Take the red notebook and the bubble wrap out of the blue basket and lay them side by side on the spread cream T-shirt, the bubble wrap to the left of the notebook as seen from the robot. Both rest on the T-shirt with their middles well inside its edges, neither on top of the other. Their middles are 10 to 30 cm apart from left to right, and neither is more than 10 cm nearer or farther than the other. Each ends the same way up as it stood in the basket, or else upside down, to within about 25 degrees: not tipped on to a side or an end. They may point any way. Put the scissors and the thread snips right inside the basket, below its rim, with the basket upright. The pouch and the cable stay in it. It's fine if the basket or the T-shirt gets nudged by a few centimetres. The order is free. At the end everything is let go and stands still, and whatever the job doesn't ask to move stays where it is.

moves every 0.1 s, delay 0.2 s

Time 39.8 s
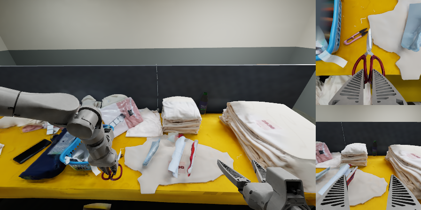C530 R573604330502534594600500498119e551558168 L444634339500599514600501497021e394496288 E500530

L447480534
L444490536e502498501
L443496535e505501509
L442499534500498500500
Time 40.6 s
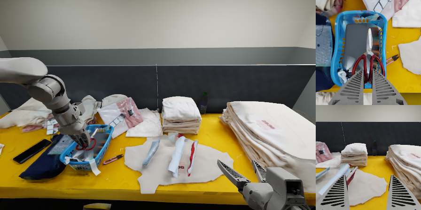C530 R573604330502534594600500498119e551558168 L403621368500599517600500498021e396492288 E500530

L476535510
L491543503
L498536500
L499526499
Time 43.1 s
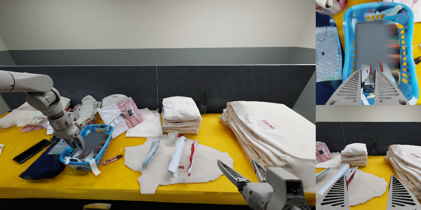C530 R573604330502534594600500498119e551558168 L389632373500599515599502488037e400500297 E500530

L535476499500518499500
L546481498500523499500
L559492499500526499506
L568500501500527499506
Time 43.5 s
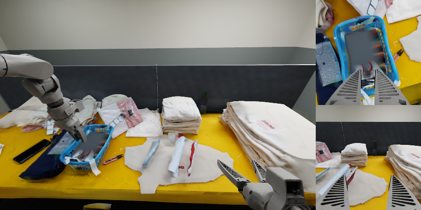C530 R573604330502534594600500498119e551558168 L399619373504599514594501466037e400492293 E500530

L564512500500527499505
L555520499500526499500
L543533498499522500500
L534541499499519500500e510523521
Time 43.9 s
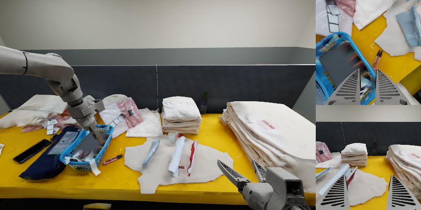C530 R573604330502534594600500498119e551558168 L422620374509599512575501434043e405490297 E500530

L524551499499517499500e507532521
L517560496498515499500
L511548496498511499500
L508533496498508499500
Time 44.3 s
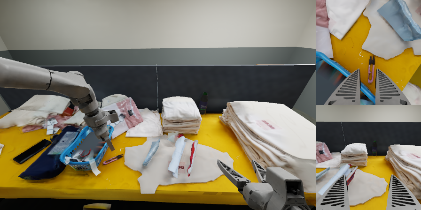C530 R573604330502534594600500498119e551558168 L434637375512599510555502416044e409497304 E500530

L504516498499504500500
L503505498
L502500499
hold
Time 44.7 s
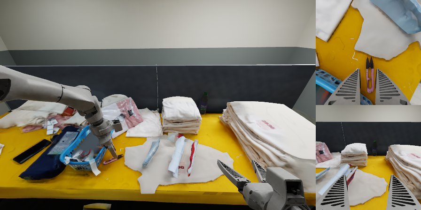C530 R573604330502534594600500498119e551558168 L436648375513599507547500412044e412505309 E500530

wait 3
L502508498500499500500
L502516497500498500500
L503519497
L505518498
L505511498499499498495
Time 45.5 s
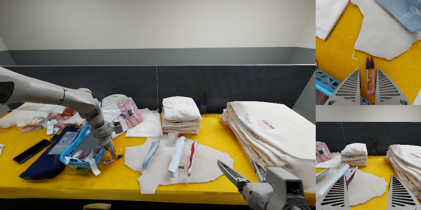C530 R573604330502534594600500498119e551558168 L435652375511599508548501412044e413506310 E500530

L504504497499499498495
L504500498500499499490
L504500498500499499490
L503500498499499499490
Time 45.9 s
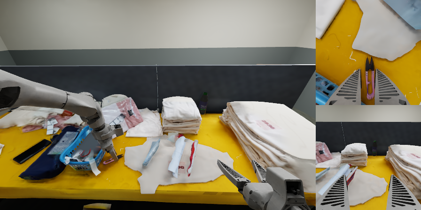C530 R573604330502534594600500498119e551558168 L436656375512599508548501412037e413509311 E500530

L503499499499499499490
L502500499500499499490
L502500499500499500490
L501500499500500500491
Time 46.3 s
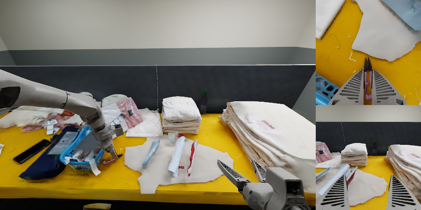C530 R573604330502534594600500498119e551558168 L436656374512599507548501412020e413509311 E500530

L500500499500500500491
L500500500500500500495
L500500500500500500495
L500500500500500500495
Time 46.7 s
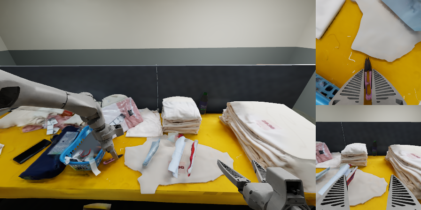C530 R573604330502534594600500498119e551558168 L437656374512599507549500413018e413509311 E500530

L500500500500500500505
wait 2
L504489500500498500500
L507477500500496500500
L513457502501492500500
L516443502501489500500
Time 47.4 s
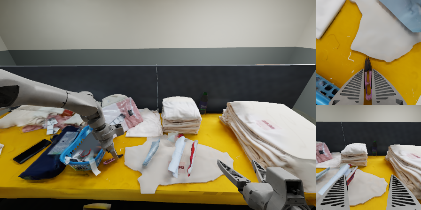C530 R573604330502534594600500498119e551558168 L438653374513599507550500414019e413507310 E500530

L515436503501488501500
L511435504501488501500
L499449506500488501500e494483488
L488463508500488501500e494491491
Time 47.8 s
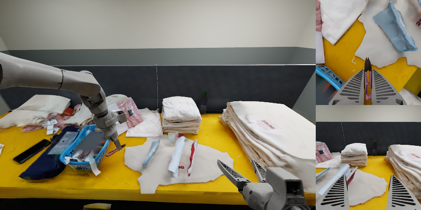C530 R573604330502534594600500498119e551558168 L445632374512599509563500423019e412497306 E500530

L468480508499481501500
L457483514501475501500
L442490520501472501500
L433497521500472500500
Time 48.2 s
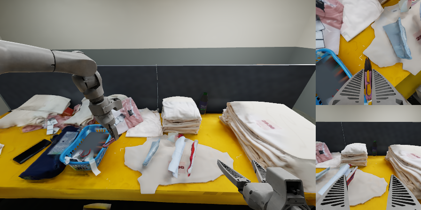C530 R573604330502534594600500498119e551558168 L439618377509599512579500439019e410492303 E500530

L441505517500473500500
L451511512500475501500
L463519508499482501500e509511511
L471524506499488500500e511512512
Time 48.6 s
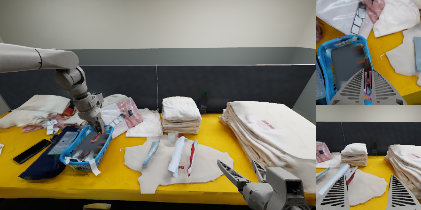C530 R573604330502534594600500498119e551558168 L416617385504599515596500474019e409496303 E500530

L486535507501490500500
L495548503501489500500
L497544498499492500500
L497532498499495500500
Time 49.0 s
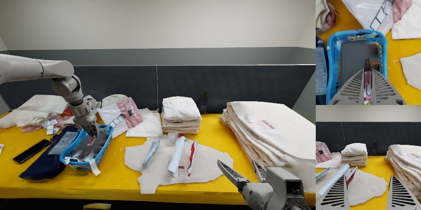C530 R573604330502534594600500498119e551558168 L407629388501599516600500493019e412502308 E500530

L500521500
L500516500
L501508500500500500516
L500503500500500501516
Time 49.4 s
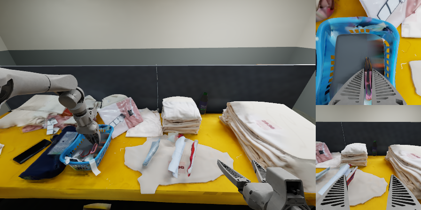C530 R573604330502534594600500498119e551558168 L406641387500599515600500499019e413509310 E500530

L500500501500500501511
hold
hold
hold
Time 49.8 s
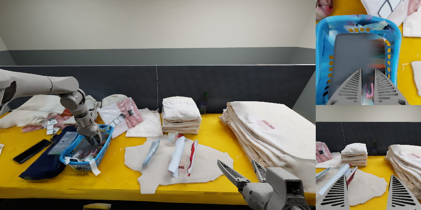C530 R573604330502534594600500498119e551558168 L406642388499599515600501499033e413510311 E500530

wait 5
L499491497
L500482495
L500466493
L500455491
L499450492
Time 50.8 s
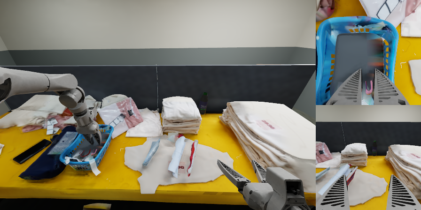C530 R573604330502534594600500498119e551558168 L406638386499599515600501499034e411507309 E500530

L499452492
L499464493
L499474496
L499487498
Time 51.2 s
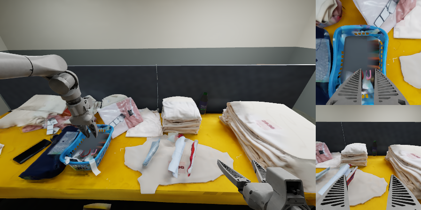C530 R573604330502534594600500498119e551558168 L406620382499599515600501499034e407498303 E500530

L499496499
hold
hold
hold
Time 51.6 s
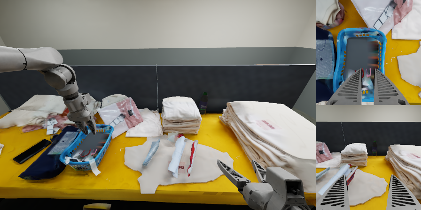C530 R573604330502534594600500498119e551558168 L406615382499599515600501499034e406495301 E500530

hold
hold
hold
hold
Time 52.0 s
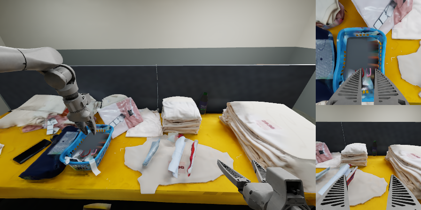C530 R573604330502534594600500498119e551558168 L406616382499599515600501499034e406495301 E500530

hold
hold
hold
hold
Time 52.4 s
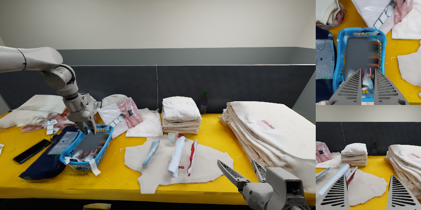C530 R573604330502534594600500498119e551558168 L406616382499599515600501499034e406495301 E500530

hold
hold
hold
hold
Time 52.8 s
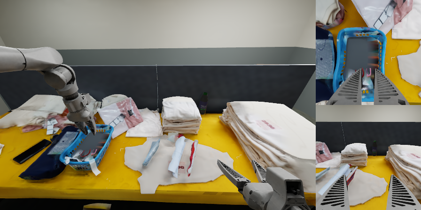C530 R573604330502534594600500498119e551558168 L406616382499599515600501499034e406495301 E500530

done
